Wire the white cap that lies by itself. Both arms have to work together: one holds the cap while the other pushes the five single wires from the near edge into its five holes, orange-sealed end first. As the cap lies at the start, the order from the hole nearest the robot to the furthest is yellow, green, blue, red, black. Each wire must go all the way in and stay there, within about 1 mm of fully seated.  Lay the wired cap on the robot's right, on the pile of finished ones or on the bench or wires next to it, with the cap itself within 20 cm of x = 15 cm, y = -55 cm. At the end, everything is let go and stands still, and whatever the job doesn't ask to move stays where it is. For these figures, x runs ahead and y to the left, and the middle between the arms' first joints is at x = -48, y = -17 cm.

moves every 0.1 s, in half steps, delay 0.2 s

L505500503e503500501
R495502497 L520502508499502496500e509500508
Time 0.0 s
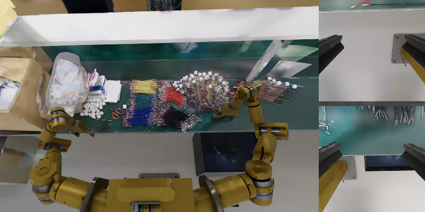C563 R601784363501600502600499497091e635732323 L362786338499600497600501499091e327738314

R495502497 L535504516496502493500e518498515
L552504523493502492500e529496524
L565504531490504491500e538492532
L578504539490504489500e546488537
L585504547492504488500e551484540
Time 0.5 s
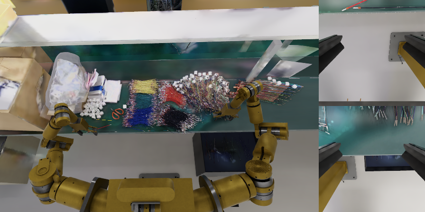C563 R601784363501600502600499497091e635731323 L369787341502600492600498498091e331737317

L591504552492504488500e558480542
L594502555492504490500e566474545
L596500561493504492500e572468545
L596500565496502493500e576460544
L590498567e577456540
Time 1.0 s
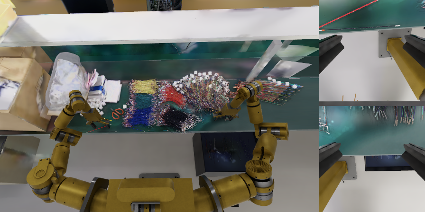C563 R601784363501600502600499497091e635731323 L390789354511598484599489496091e345732327

L581496572e580450537
L573494575503500501500e582446531
L563492576507498502500e580444526
L553488577510498505500e577444521
L538484576511498507500e575442515
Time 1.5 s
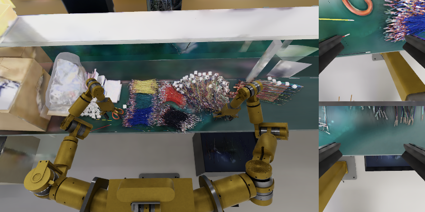C563 R601784363501600502600499497091e635731323 L410790373512598483599487497091e364721337

L530478576513498506500e571442510
L520474573515496508500e565446504
L510470566516496509500e559450499
L505468559513498508500e552454497
L503470552513498506500e547458495
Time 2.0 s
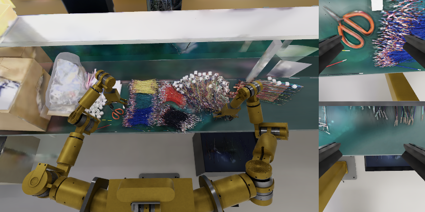C563 R601784363501600502600499497091e635731323 L416786392505600494600495499091e381707340

L499470542512498504500e532470496
L499478530509500503500e524478496
L504486518e518484496
L506494506e514488497
L505496503
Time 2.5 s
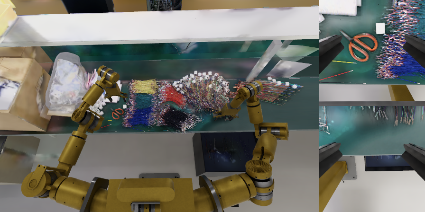C563 R601784363501600502600499497091e635731323 L414780403500600504600500501091e389700339

L506498500
L506498500
L504500501
L504500501
hold
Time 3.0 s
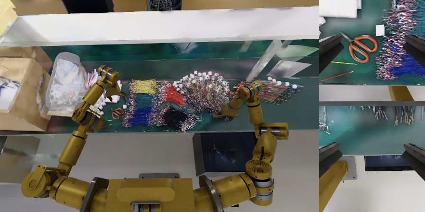C563 R601784363501600502600499497091e635731323 L414780404499600505600501501091e390699339

hold
hold
L500498500500500500460
L500498500500498500460
L500498500500500500460
L500498500500500500479
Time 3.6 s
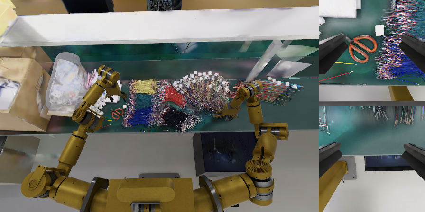C563 R601784363501600502600499497091e635731323 L414780404500600505600500501072e390699339

hold
hold
hold
L501504502e502502499
L501514502503500503500e496514499
L503526503506500504500e484532501
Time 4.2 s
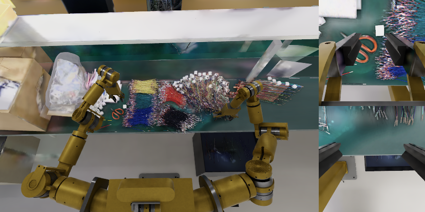C563 R601784363501600502600499497091e635731323 L414780404500600505600500501040e390699339

L503538503506500504500e477544501
L503544501508498506500e470552499
L506544500512498504500e461564498
L507544496513498502500e456568494
L512542492514496497500e457566491
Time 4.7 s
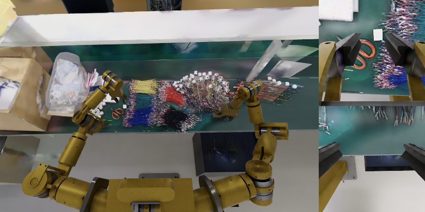C563 R601784363501600502600499497091e635731323 L417786405496599512600504503040e386708339

L511536490513496496500e460560488
L511528488511498496500e466548488
L509520489508498497500e475536489
L504512492506500498500e485522492
L503506495e492510496
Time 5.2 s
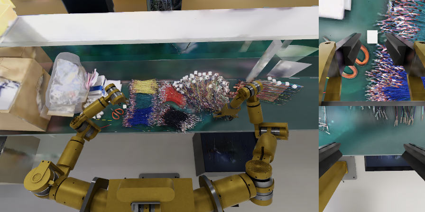C563 R601784363501600502600499497091e635731323 L420794404497597524600501507040e377721337

hold
hold
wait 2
L497518505e501504497
L494556515e504518492
L491566516e503522491
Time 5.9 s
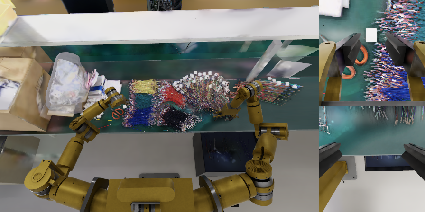C563 R601784363501600502600499497091e635731323 L421795404498597526600500506040e375724336

L492538503e503512495
L497510499
hold
hold
hold
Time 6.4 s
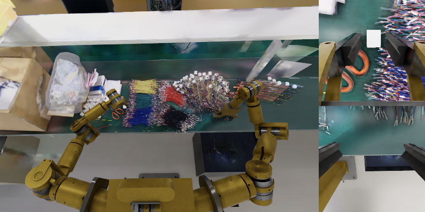C563 R601784363501600502600499497091e635731323 L419805405498597526600500507040e375728335

L500500500500500500460
L500500500500500500460
L500500500500500500472
L500500500500500500479
L500500500498500501479
L500500500500500500479
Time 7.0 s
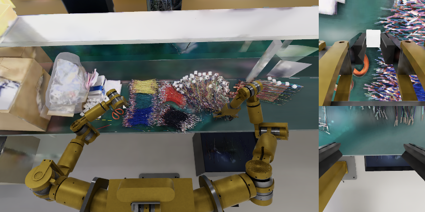C563 R601784363501600502600499497091e635731323 L419805405498597526600500507022e375728335

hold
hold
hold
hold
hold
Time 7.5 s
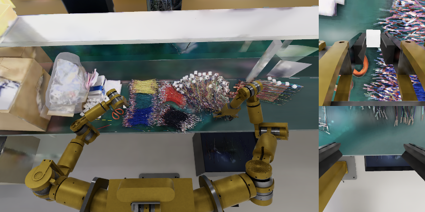C563 R601784363501600502600499497091e635731323 L419804406498597526600500507022e375727335

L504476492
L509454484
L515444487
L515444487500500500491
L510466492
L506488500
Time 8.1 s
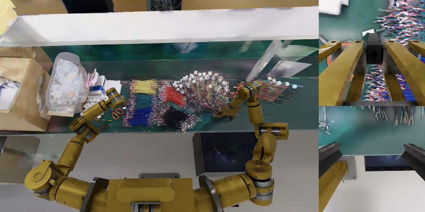C563 R601784363501600502600499497091e635731323 L420796403497597526600501507000e375725336

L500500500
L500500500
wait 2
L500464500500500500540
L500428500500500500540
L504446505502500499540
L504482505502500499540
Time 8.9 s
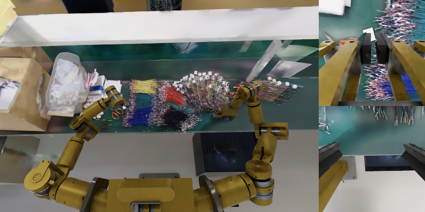C563 R601784363501600502600499497091e635731323 L421789402497597525600501507017e376722337

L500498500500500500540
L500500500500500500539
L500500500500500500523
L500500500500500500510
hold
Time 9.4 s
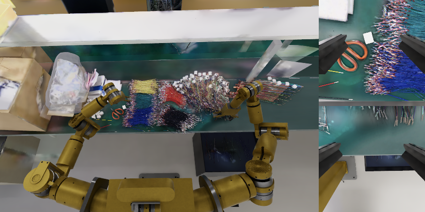C563 R601784363501600502600499497091e635731323 L421784403498596526600500507085e377718338

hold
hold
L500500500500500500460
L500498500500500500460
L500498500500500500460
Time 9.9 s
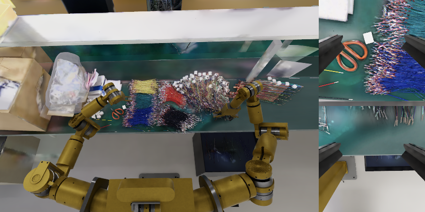C563 R601784363501600502600499497091e635731323 L421784403498596526600500507085e377718338

L500500500500500500473
L500500500500500500489
hold
hold
hold
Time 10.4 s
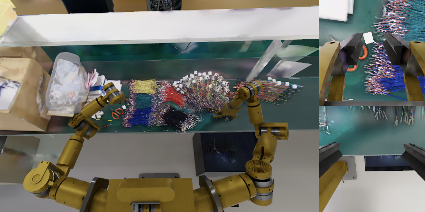C563 R601784363501600502600499497091e635731323 L421784403498596526600500507034e377718338

L497514499500490500500e504506499
L493544498499470498500e515520493
L490566495500458500500e523532488
L493558492498466501500e521526489
L500528494498488501500e513512494
L501506497
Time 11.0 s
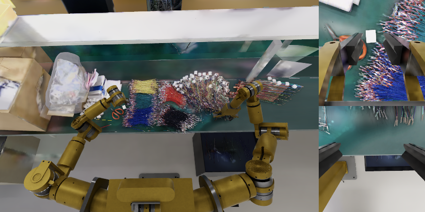C563 R601784363501600502600499497091e635731323 L420793402493597525596500529034e379722337

hold
hold
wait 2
L498512507e504502499
L496534520e508506497
L494540521500498500500e508506497
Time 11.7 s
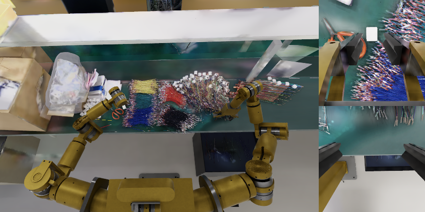C563 R601784363501600502600499497091e635731323 L420795402492597524595500532034e380723336

L494522508e506504498
L496506501
hold
hold
hold
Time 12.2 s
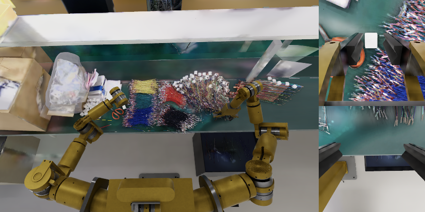C563 R601784363501600502600499497091e635731323 L419800405492597525594500533034e381725335

L499502498
L500504500
L500504500
L500504500
L500506500
L500506500
L500506500
L500504500
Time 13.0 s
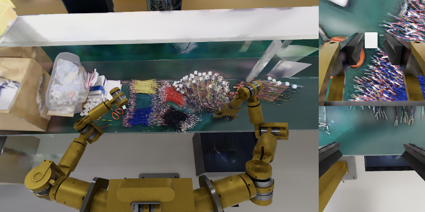C563 R601784363501600502600499497091e635731323 L419801405492597524594500533034e381725335

L499504498
L500504500
L500506500
L500506500
L499506498
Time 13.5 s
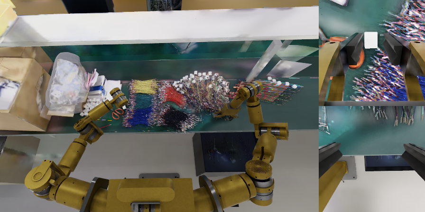C563 R601784363501600502600499497091e635731323 L419803405492597524594500533034e381726335

L500504500
L500506500
L500506500
hold
hold
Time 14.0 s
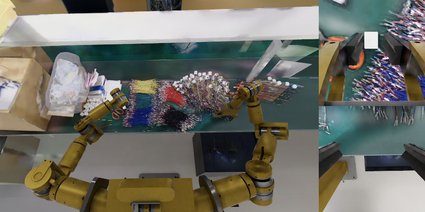C563 R601784363501600502600499497091e635731323 L419804405492597524594500533034e381726335

hold
hold
L500500500500500500466
L500500500500500500466
L502500499500500500479
L500500500500500500479
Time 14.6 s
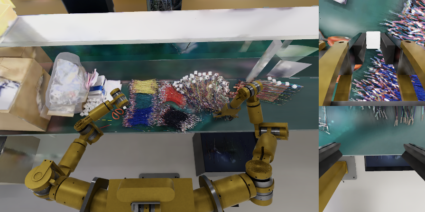C563 R601784363501600502600499497091e635731323 L419804405492597524594500533022e381726335

L500500500500500500479
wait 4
L504476492
L509454484
L514446485
L516444486
L510466492
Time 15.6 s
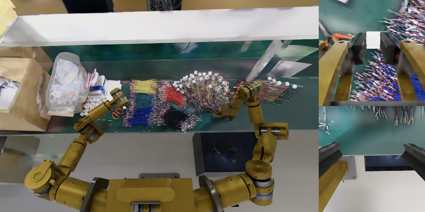C563 R601784363501600502600499497091e635731323 L419799403491597524594501533022e381725335

L506488500
hold
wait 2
L511500496499502498490e502502499
L547498489501508491490e507512496
L594492477507518483490e511526490
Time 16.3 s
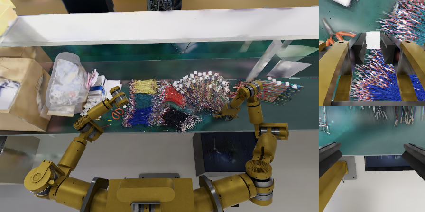C563 R601784363501600502600499497091e635731323 L422793402492596525595500533022e382723336

L635482461508526474490e515540482
L661466446509530465490e520548477
L678446432513530456490e522556472
L677422424513528451490e522560465
L662396418514524447490e527560461
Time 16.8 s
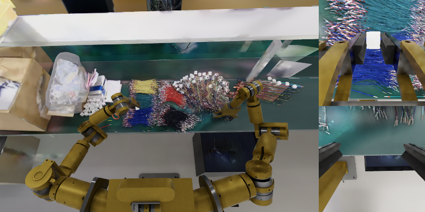C563 R601784363501600502600499497091e635731323 L452787393519593531596476513022e386731332

L640374419514520442490e525562456
L608362426513514443490e523560454
L574360437511508446490e523552454
L542368450509504451490e519546456
L518388465508500460490e514538461
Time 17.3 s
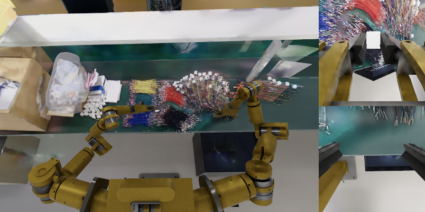C563 R601784363501600502600499497091e635731323 L488756375565567536574433490022e391745322

L503416478506498468490e511528471
L499452485502500480490e506518481
L500484494500500494490e504506492
L499496498
hold
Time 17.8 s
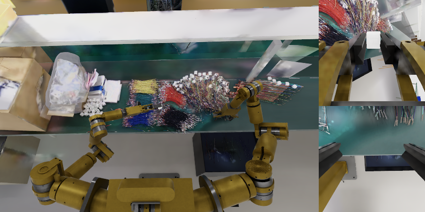C563 R601784363501600502600499497091e635731323 L492733368581544539552416486022e394753315

hold
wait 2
R497500499e500500500
R491502499499496503500e498502501
R480504498498490507500e494504502
R469506496497484509500e490508501
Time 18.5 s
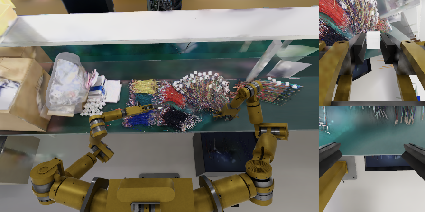C563 R601784363501600502600499497091e635732323 L492733368581543539552416486022e394753314

R460506494494480513500e486510503
R449506494495476516500e482512504
R441506493494474519500e480514503
R434508491495470523500e478516503
R425504489496466527500e475518502
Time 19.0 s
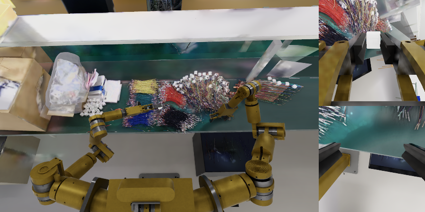C563 R591786361490599497598511515091e632734324 L492733368581543539552416486022e394753314

R420502487497464528500e472520503
R413498485498462530500e469520502
R408494484499462534500e467520503
R404490484500460538500e466522501
R401484482503460541500e464524499
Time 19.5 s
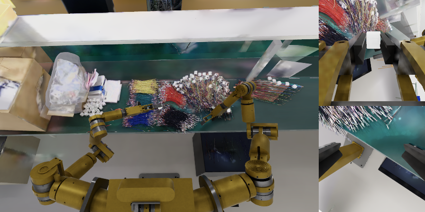C563 R571786359467594487581535547091e625739324 L492733368581543539552416486022e394753314

R399478483506462544500e463526498
R399472483507464546500e463526496
R402466484510466549500e460524494
R404460486513468551500e460524494
R408456489515470552500e458524493
